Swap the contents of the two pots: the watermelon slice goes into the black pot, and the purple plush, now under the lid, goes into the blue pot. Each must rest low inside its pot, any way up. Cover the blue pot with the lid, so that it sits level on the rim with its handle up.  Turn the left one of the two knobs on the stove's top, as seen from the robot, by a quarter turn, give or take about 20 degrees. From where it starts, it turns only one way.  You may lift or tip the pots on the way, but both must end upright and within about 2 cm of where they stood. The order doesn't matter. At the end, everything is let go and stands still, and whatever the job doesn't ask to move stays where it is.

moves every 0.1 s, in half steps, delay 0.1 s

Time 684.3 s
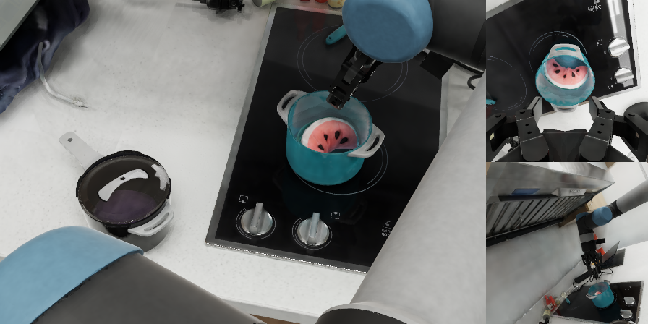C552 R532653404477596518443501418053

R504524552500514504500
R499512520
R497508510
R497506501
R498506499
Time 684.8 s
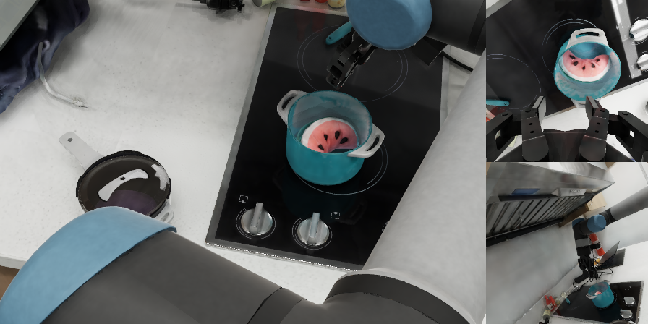C552 R532655411476595519438501421050

R498504499
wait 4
R504510502505502507500
R507516504512504515500
R516532508531512536486
R524540510544516550486
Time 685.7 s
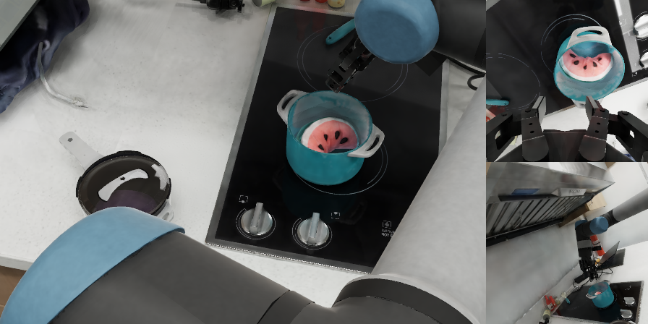C552 R533659412468591527436500423050

R527548509544518550481
R523548508536514539493
R514546503519508519494
R510548498508504506500
R505536498
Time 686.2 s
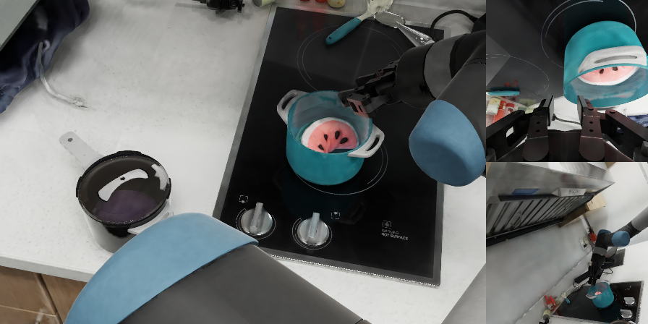C552 R537670413450571550429500429030

R503530499
R500516500
R501510498
hold
hold
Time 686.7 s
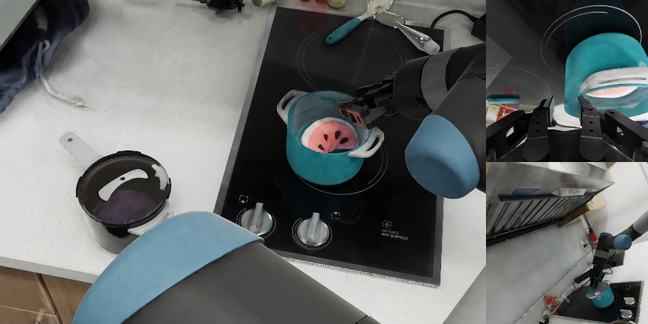C552 R537673413450571550429500430030

hold
R501502498500500500470
R501502498500500500470
R500500500500500500470
R500500500500500500485
R502500501500500500495
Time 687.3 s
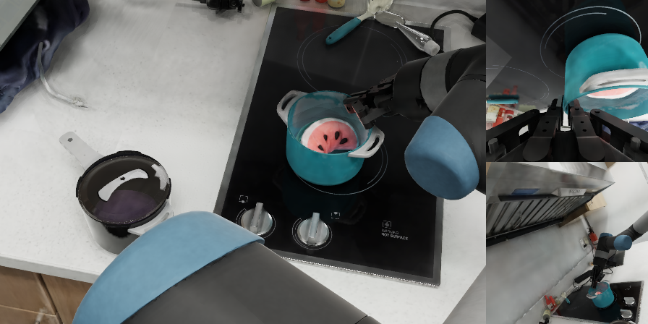C552 R537673413450571550429500429005

R502500501500500500495
R500500500500500500495
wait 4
R501486498
R501472498
R510468489502526505495
R519472481503554508495
R527482466502588517495
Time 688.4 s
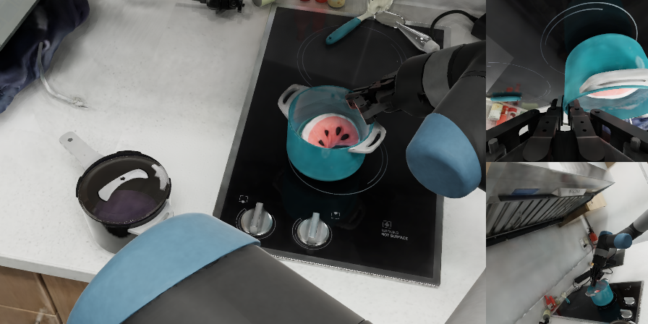C552 R538670411456570557420498440005

R528484458501600521495
R524492449499608529495
R521494448496606534495
R511500449493604539495
R505500448488602544495
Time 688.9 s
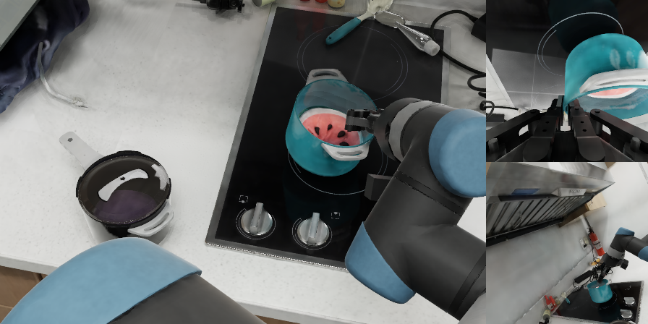C552 R544670401496567574404476516005

R496500451484598548495
R491500452479594552495
R486500459473590556495
R483500459468586560495
R483494468462580564495
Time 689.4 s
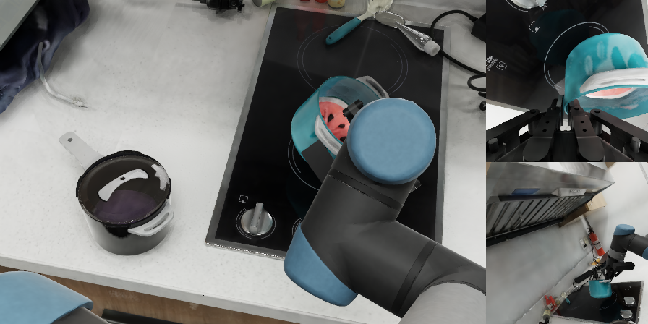C552 R542673390515583554457457579005

R483492473460576567495
R487486482458564564495
R490490485460556560495
R497488492461544557495
R499490493461540557495
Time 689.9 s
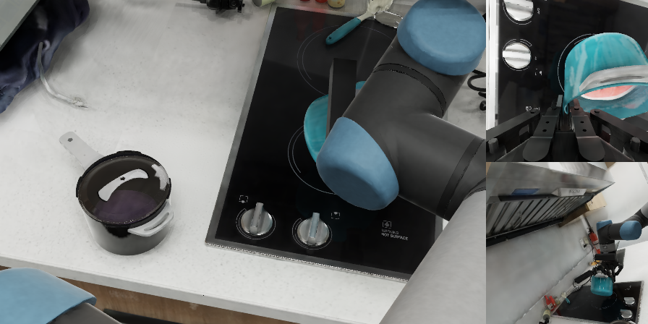C552 R539672385488597521519481596005

R513496493477526560495
R521506491493516564495
R532508490516506569495
R536504492523502573495
R539500491527500573495
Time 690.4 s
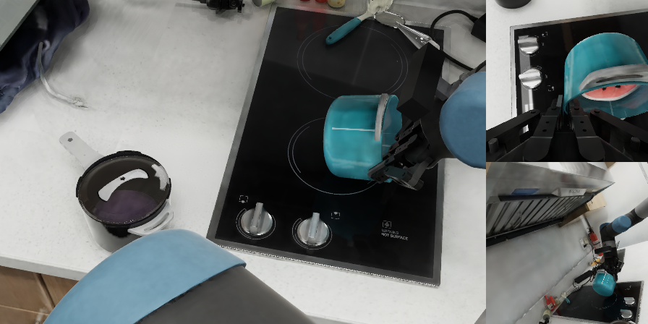C552 R544673382443580520534501594005

R539498491527500573495
R531498493522500557495
R525498495518502543495
R513500498509502521495
R507498499504500509495
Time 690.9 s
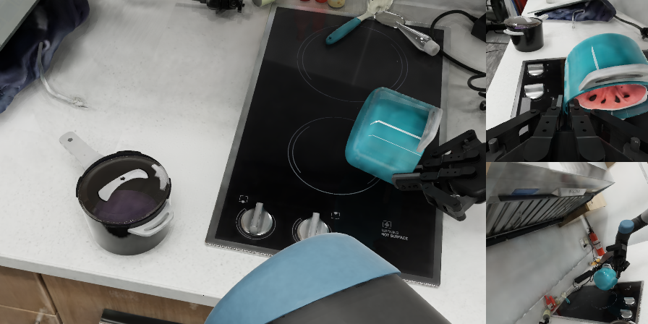C552 R550673380416545530534500594005

hold
hold
hold
hold
hold
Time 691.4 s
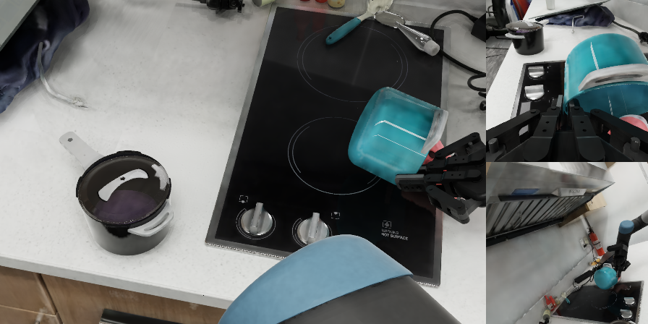C552 R550672380416545530534500594005

hold
hold
R494500503495500488495
R488498505491500475495
R472496510480500444495
R462494512474500421495
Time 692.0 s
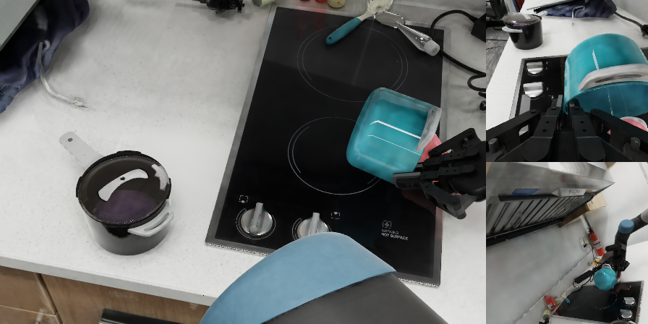C552 R548673381423558527533500594005

R450486517464502400495
R448478518463502397495
R442466520463502395495
R441458519463500395495
R438464519463500395495
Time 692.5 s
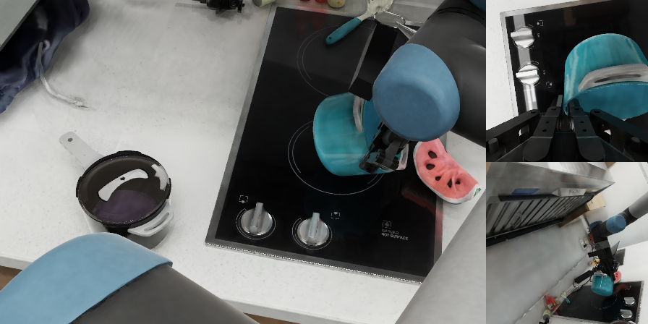C552 R536669385491600503534500594005

R440474520463500395495
R445498519463500397495
R452510518464500400495
R471528512475500431495
R486536506486500459495
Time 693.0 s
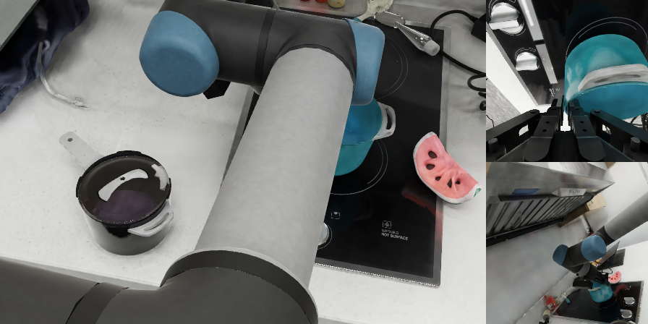C552 R525668389562575477534501594005

R498534499496500487495
R498526499
R500514500
R500508500
hold
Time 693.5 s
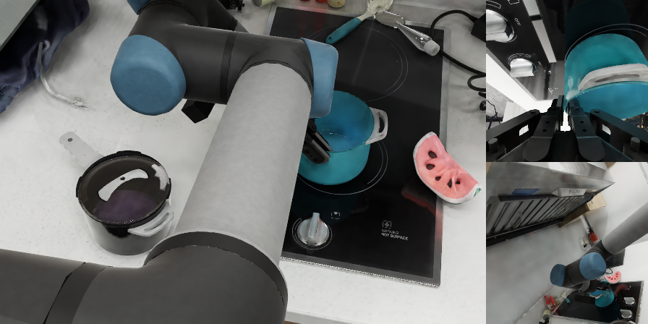C552 R525673390567571476534500594005

hold
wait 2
R498502499500500500523
R498502499500500500523
R498502499500500500523
R501500498500500500513
